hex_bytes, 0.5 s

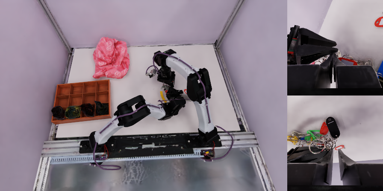R 181 879 541, 14 99 -6, 31 2 95, 15. L 177 881 516, 23 17 96, 50 82 -27, 2. Camera 947, 0 89 47, 100 0 0

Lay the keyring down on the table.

7F17F17FE7F6807816D417FE80B8027F9807807FFF
